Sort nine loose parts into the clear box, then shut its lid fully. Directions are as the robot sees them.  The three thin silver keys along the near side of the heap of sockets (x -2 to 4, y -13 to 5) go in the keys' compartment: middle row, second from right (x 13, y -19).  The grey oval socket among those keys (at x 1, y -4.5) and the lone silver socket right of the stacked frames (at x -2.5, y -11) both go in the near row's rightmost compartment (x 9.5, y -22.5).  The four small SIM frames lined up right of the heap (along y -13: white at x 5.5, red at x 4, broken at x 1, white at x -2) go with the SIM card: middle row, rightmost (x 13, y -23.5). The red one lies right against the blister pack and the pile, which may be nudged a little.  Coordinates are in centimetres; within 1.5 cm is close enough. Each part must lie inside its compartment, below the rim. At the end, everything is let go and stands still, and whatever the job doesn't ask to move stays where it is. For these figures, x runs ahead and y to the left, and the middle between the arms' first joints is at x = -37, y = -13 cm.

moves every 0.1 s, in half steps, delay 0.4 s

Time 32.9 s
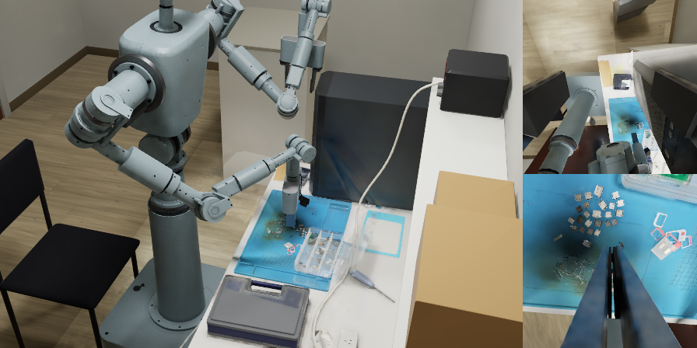C535 R524821642500600500486500401001e460762586 L533756755497600499593503463088e521743701

R535492432500420500500
R541498424498422501500e515484452
R539502426498422501500e510488462
R534504435500422500500
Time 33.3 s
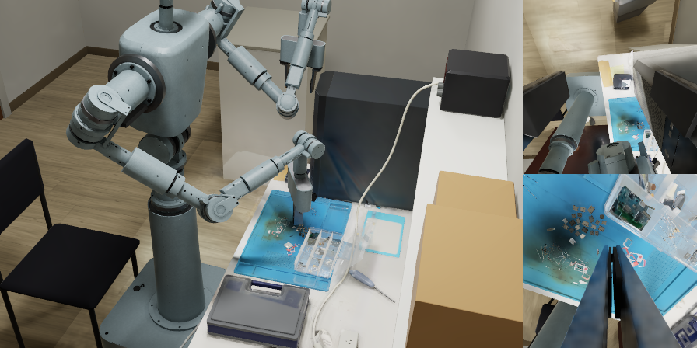C535 R530816632500600500535500406001e466758576 L533756755497600499593503463088e521743701

R529506445500434500500
R524508453500446500500
R520516461500472500500e490510497
R517526464e483520512
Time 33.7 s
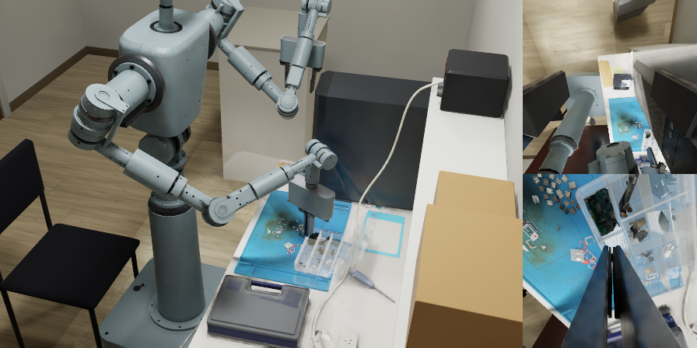C535 R538816617500600501584500445001e469754567 L533756755497600499593503463088e521743701

R504524488
R499518498
R499510498
hold
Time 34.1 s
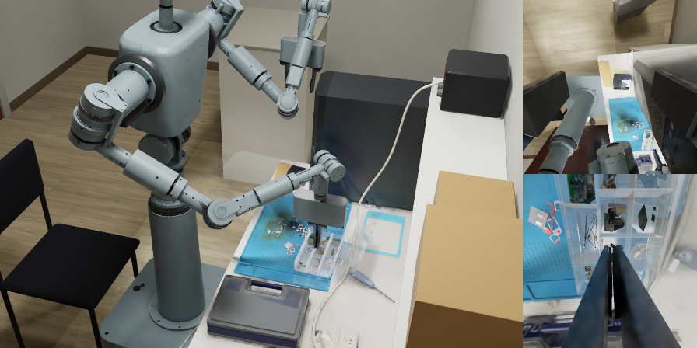C535 R543820608500600500594500467001e470753562 L533756755497600499593503463088e521743701

hold
hold
R500506500
R500512500
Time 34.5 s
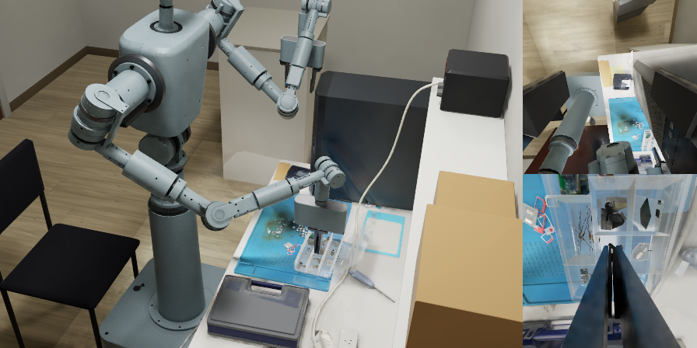C535 R543822607500600500594500467001e469754563 L533756755497600499593503463088e521743701

R500510500
R500508500e491512516
R500508500e490514519
R497508503
R498512501
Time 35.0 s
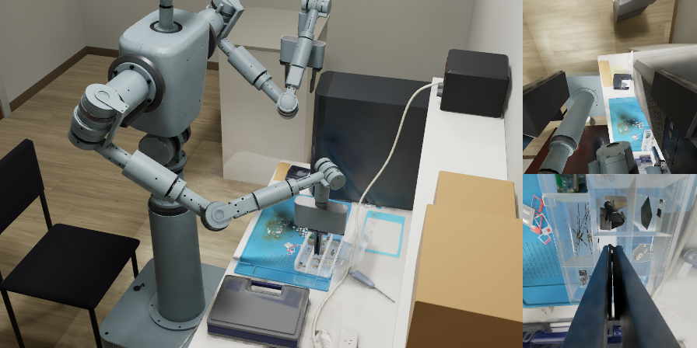C535 R543824607500600501594500467001e468755564 L533756755497600499593503463088e521743701

R500516500
R500516500
R500514500e491510516
R498508501500500500514e490510514
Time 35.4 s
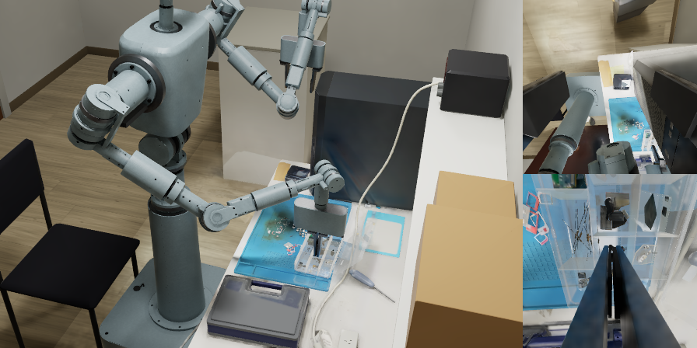C535 R543826607500600500594500467001e467757566 L533756755497600499593503463088e521743701

R497502503500500500507
hold
hold
hold
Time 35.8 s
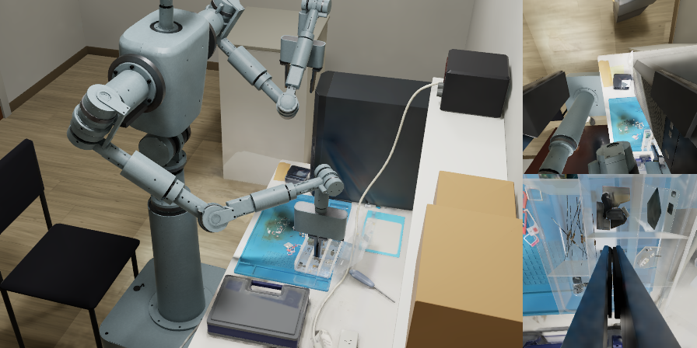C535 R543829607500600500594500467010e466758567 L533756755497600499593503463088e521743701

hold
hold
hold
hold
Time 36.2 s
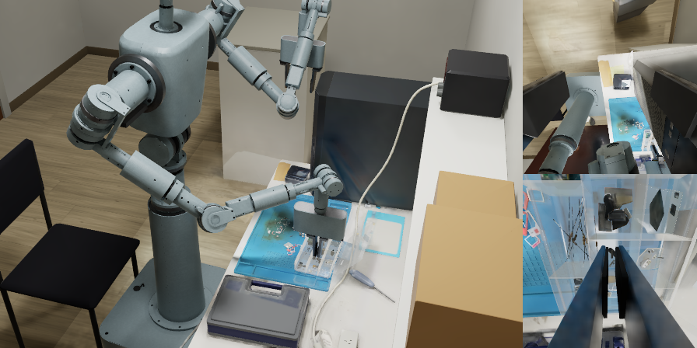C535 R543829607500600500594500467006e466758568 L533756755497600499593503463088e521743701

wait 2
R502490499
R502478499
R502472499
R502470499
R496462508
R490454514e497502516
R488470519503476503515e500502517
R482488528507452508515
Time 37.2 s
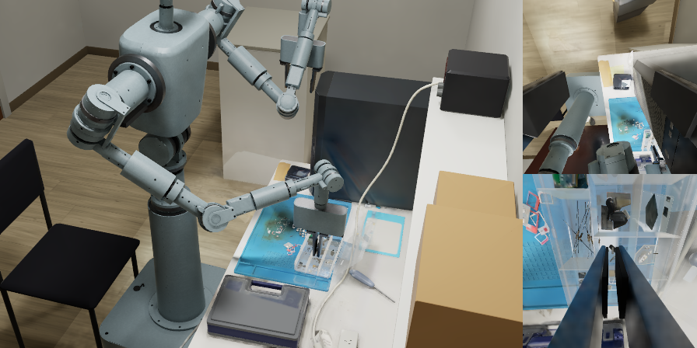C535 R543823607500600500594500467006e467757568 L533756755497600499593503463088e521743701

R480494526508436510500
R480498526510424511500
R477502530512420510500
R472502535514420510500e511490524
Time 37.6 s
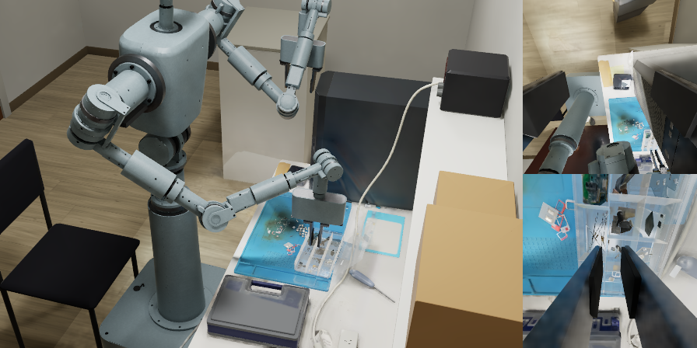C535 R540817611497600502599504485021e468756569 L533756755497600499593503463088e521743701

R472504535517422511500e508492527
R477506536520422510500
R480508528522422507500
R481508524524424506500
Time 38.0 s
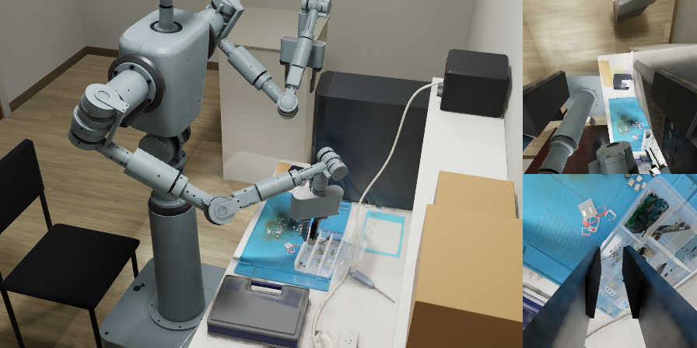C535 R535817618486599506588510547021e471753571 L533756755497600499593503463088e521743701

R478520527515454505500
R477534530505484502500
R485540518503494501500e482520526
R497540503e485516524
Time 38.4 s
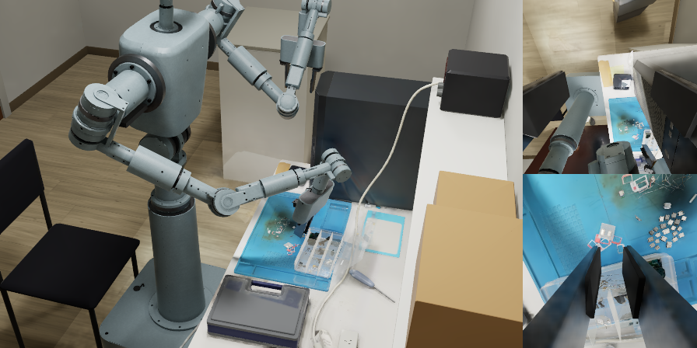C535 R529819625474596511543501590021e473751575 L533756755497600499593503463088e521743701

R501534504
R503530501
R502522499
R502516499
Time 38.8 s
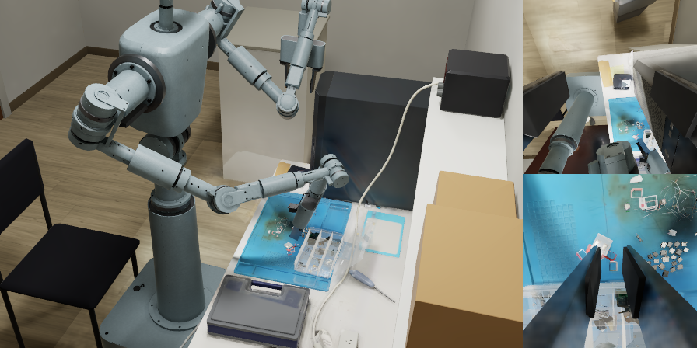C535 R527827629473596511537500593021e472752579 L533756755497600499593503463088e521743701

R500508500
hold
hold
hold
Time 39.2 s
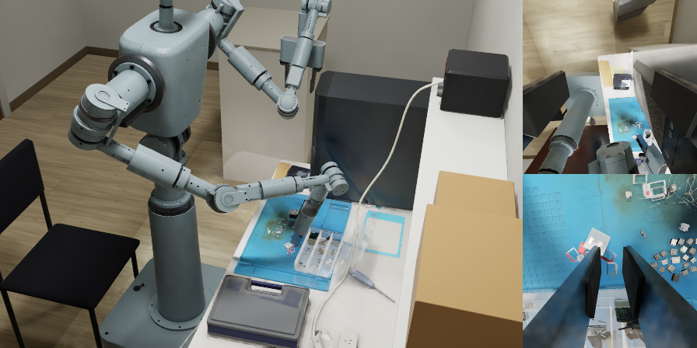C535 R528832629472595512537500593021e471752581 L533756755497600499593503463088e521743701

hold
R500502500
R502504499
R500504500
R499504498
R500504500
R500506500
R500506500
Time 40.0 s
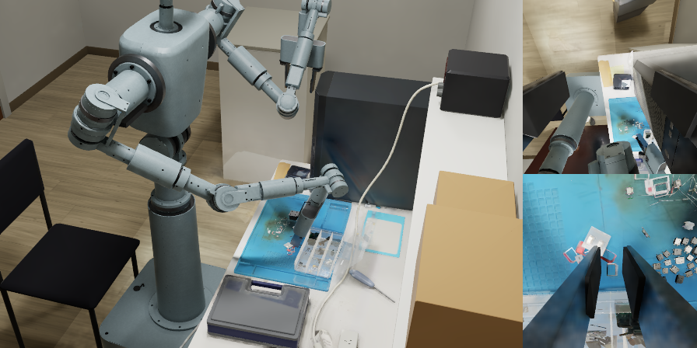C535 R528832629472595511537500593021e471752582 L533756755497600499593503463088e521743701

R500504500
R500504500
R500506500
R500506500e493506511
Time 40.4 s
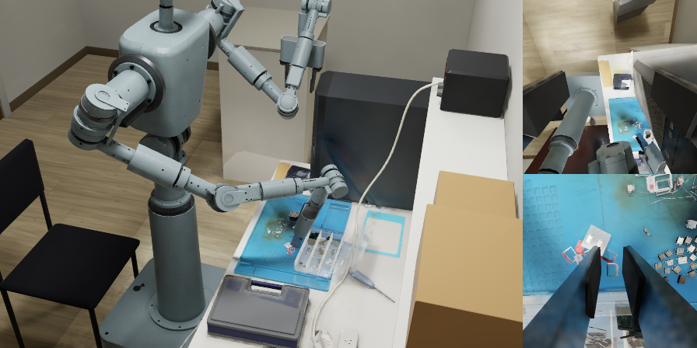C535 R528833629472595511537500593021e471752582 L533756755497600499593503463088e521743701

R500506500e493506511
R500500500
R500500500
R500500500
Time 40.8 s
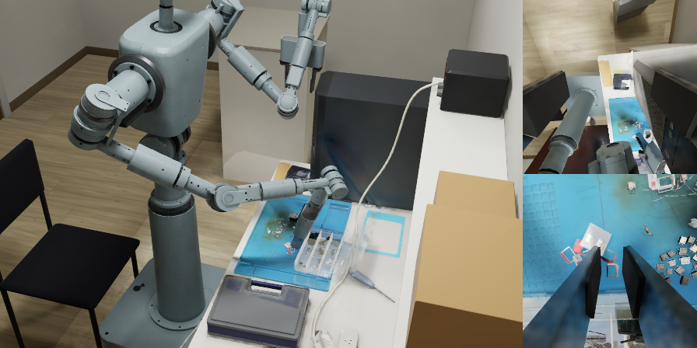C535 R528834628472595511536500593021e471752582 L533756755497600499593503463088e521743701

R499498498
hold
hold
hold
R500500500500500500487
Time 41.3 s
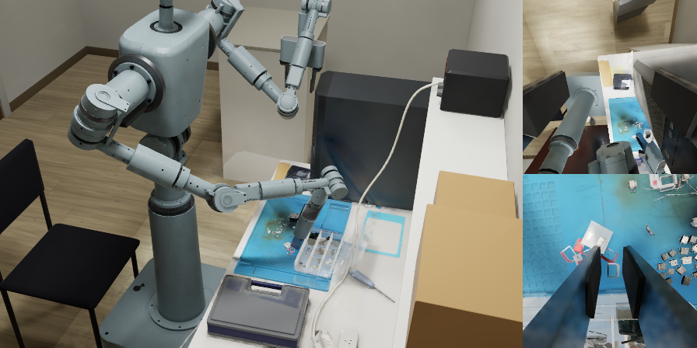C535 R528834628472595511537500593021e470753583 L533756755497600499593503463088e521743701

R500500500500500500487
hold
hold
hold
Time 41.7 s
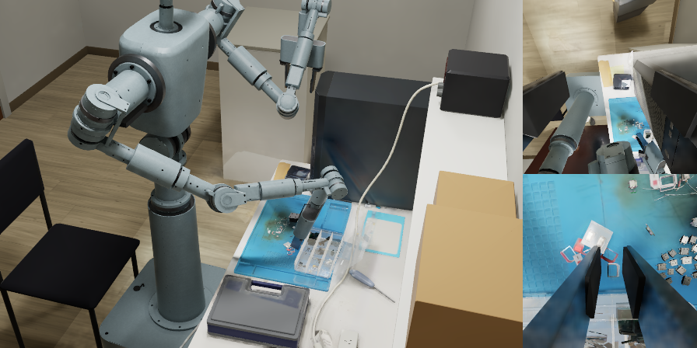C535 R528834629472595511537500593011e470753583 L533756755497600499593503463088e521743701

R496492501
R494484502
R494472502
R492460503
R501446496
R507434485
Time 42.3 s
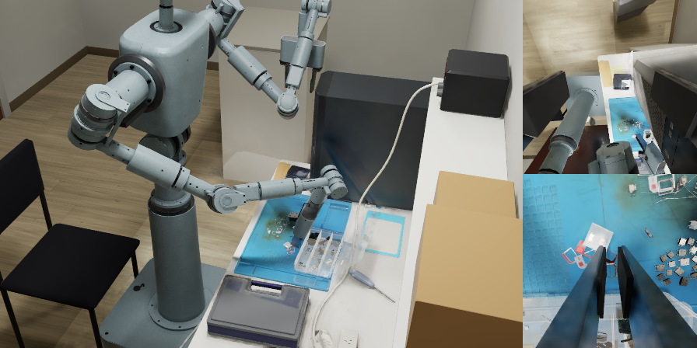C535 R527833629472595511537500593011e470753582 L533756755497600499593503463088e521743701

R515450471497510497500
R520470461492522496500
R518482462483548495500e488512491
R516490467478572493500e478522499
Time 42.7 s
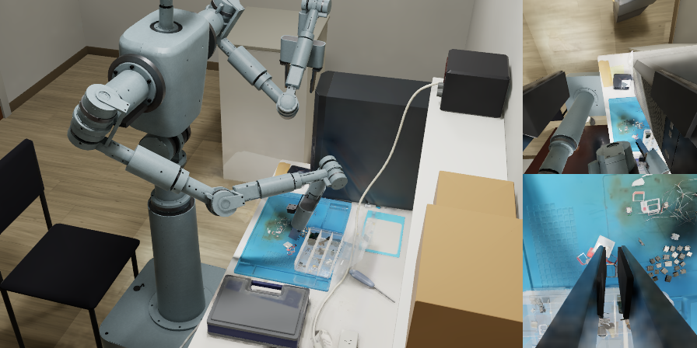C535 R526821627472595511536500593011e470753580 L533756755497600499593503463088e521743701

R515496465480576492500
R519498457480576492500
R521500452484576491500
R522502450485576488500
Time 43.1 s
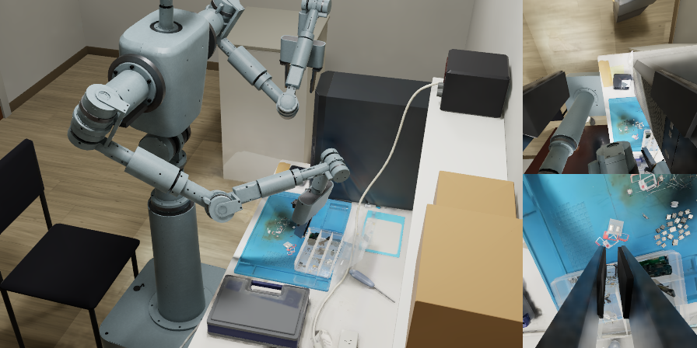C535 R530816619480598508568508573011e469755576 L533756755497600499593503463088e521743701

R520504455488578490500
R516504462490578489500
R513506466492564490500
R512508468497550491500
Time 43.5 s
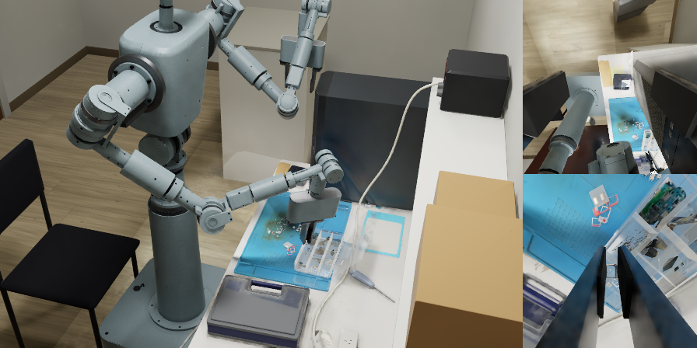C535 R535816609491599504598509520011e464759575 L533756755497600499593503463088e521743701

R511516471498526494500
R510524475
R505520485
R501516496
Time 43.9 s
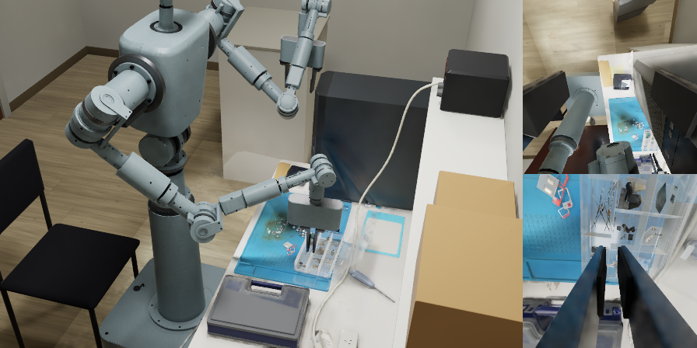C535 R538817601500600500595500469011e460763574 L533756755497600499593503463088e521743701

R500508500
hold
hold
hold
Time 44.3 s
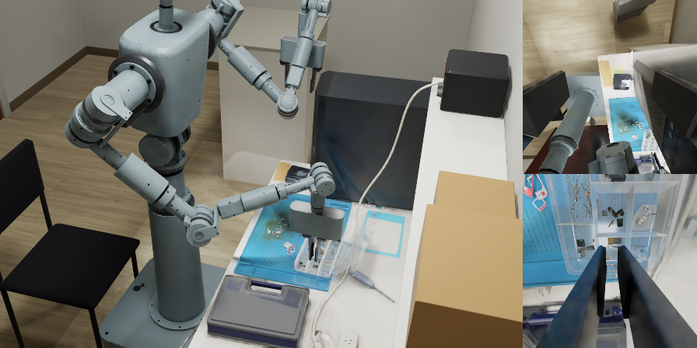C535 R540821597501600500594499467011e459764573 L533756755497600499593503463088e521743701

R500506500
R500512500
R500512500
R500508500
R498508501
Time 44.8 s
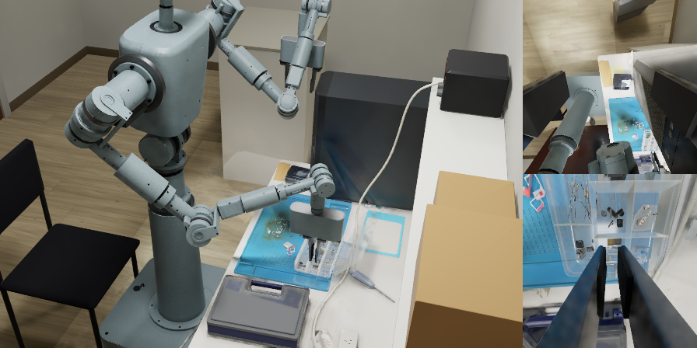C535 R540822597501600500594499467011e459764573 L533756755497600499593503463088e521743701

R498508501
R500512500
R500516500
R498516501
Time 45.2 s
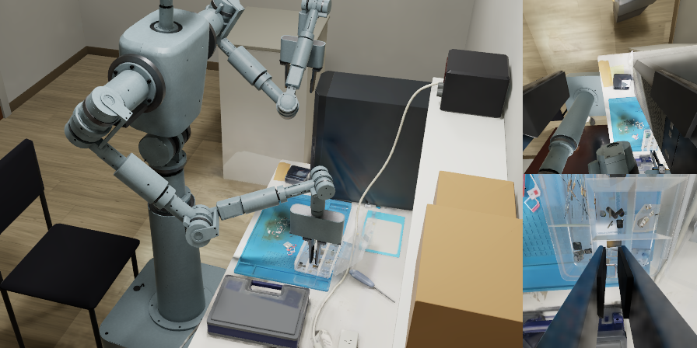C535 R540824597501600500594500466011e458764573 L533756755497600499593503463088e521743701

R500516500
R500508500500500500504e503498490
Re503498490
hold
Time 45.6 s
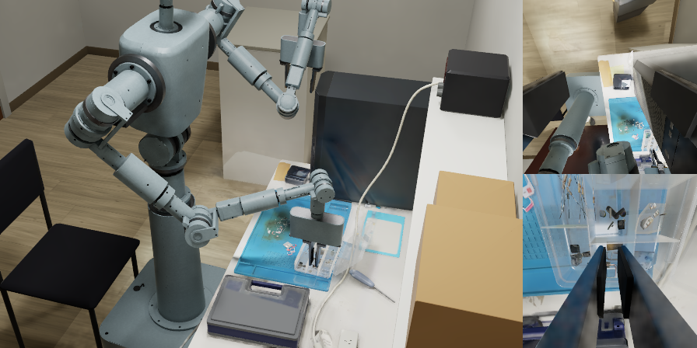C535 R540827597501600500594500466011e458765573 L533756755497600499593503463088e521743701

hold
hold
hold
hold
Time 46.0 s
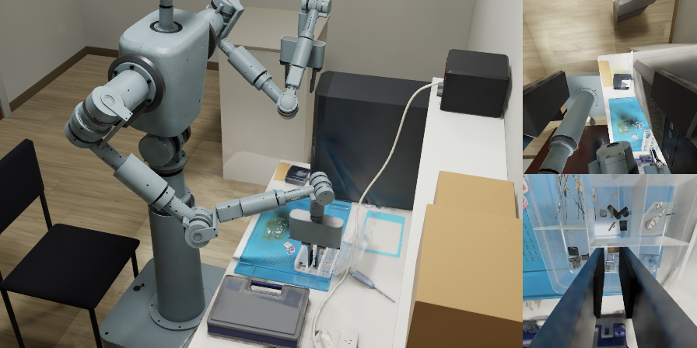C535 R540828598501600500594500467014e457765572 L533756755497600499593503463088e521743701

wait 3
R502494499
R502488499
R502484499
R500482500
R500480500
R502482499
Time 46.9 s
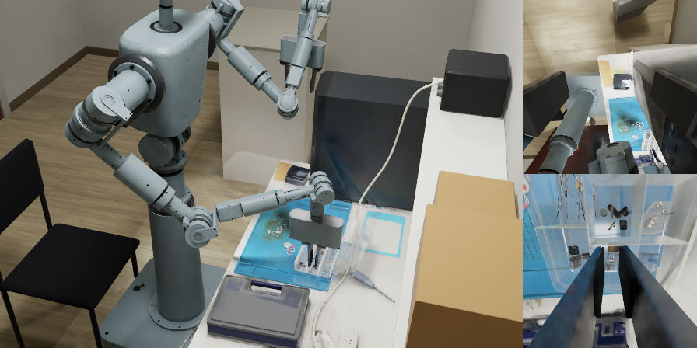C535 R540827597500600500594500467014e458765572 L533756755497600499593503463088e521743701

R498468511
R493454522
R482468551500524500508
R470486577500550500508
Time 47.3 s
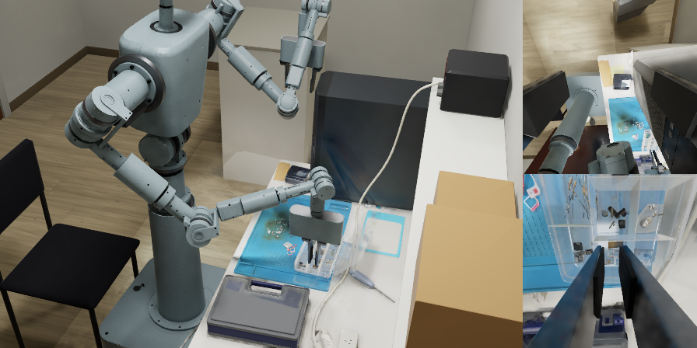C535 R540823597500600500594500467014e459764573 L533756755497600499593503463088e521743701

R460500597502556499500
R459508604502556499500e474512564
R461518593501548502500e478508550
R468524577500542500500
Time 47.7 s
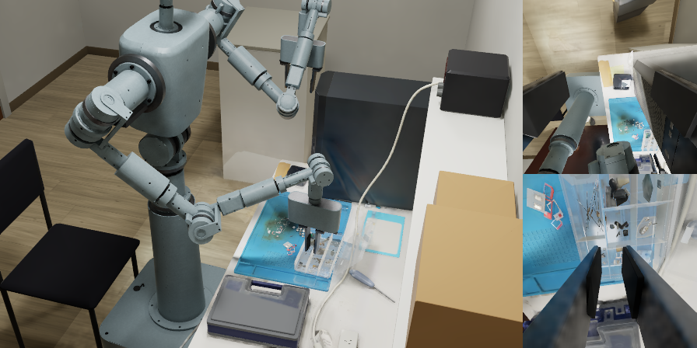C535 R536817607500600499586499449022e458764579 L533756755497600499593503463088e521743701

R480536550500522500500
R487548528
R495542510e500504483
R503530501e510500473
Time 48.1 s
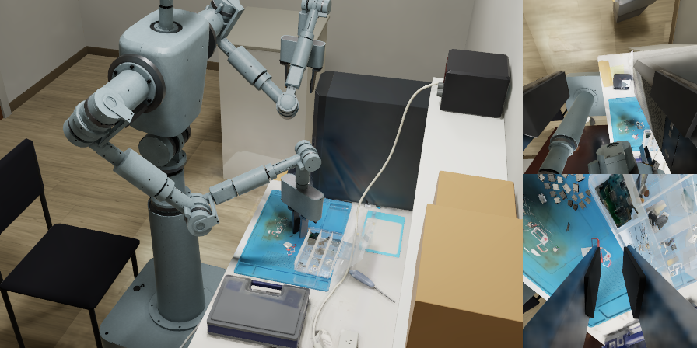C535 R528820626501600500558500419022e453766590 L533756755497600499593503463088e521743701

R508526493
R507526495
R504520499
R499516498e507500483
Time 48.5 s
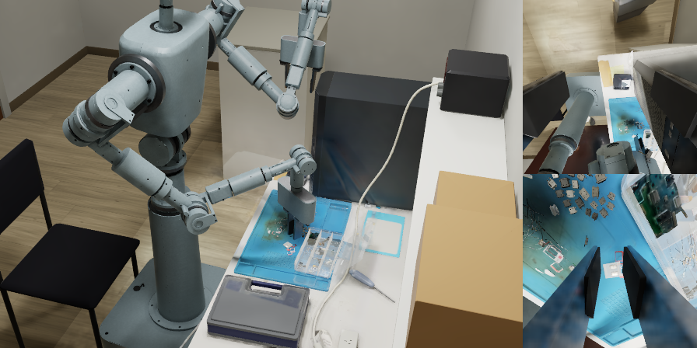C535 R527828630500600500557500418022e451768592 L533756755497600499593503463088e521743701

R499508498e507500483
R502502495
hold
hold
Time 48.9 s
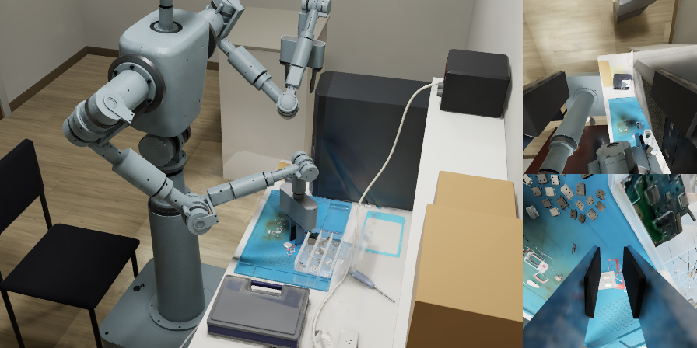C535 R528833630500600500557500418022e452768591 L533756755497600499593503463088e521743701

hold
R500502500
R500504500
R500504500
R502504499
R500504500e508498482
R500504500e509498478
